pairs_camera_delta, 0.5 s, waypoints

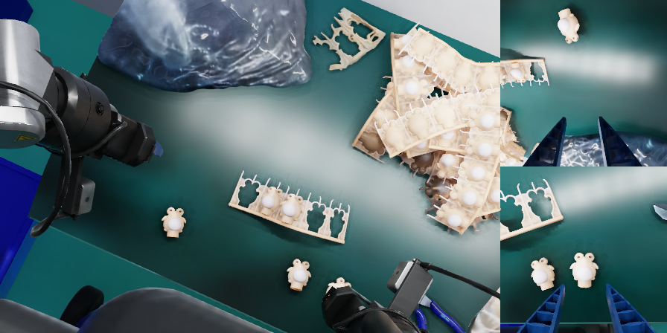R 137 198 988, -10 -14 99, 80 58 16, 41. L -143 -28 965, 37 22 90, -85 -32 43, 32. Camera 1073, 0 -16 -99

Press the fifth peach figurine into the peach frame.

R: position x=-5 y=+1 z=+19 rotation rx=+1.8 ry=-1.7 rz=+0.3 grip=-1 | L: position x=-4 y=-1 z=+0 rotation rx=+0.5 ry=+0.0 rz=+0.1 grip=-1
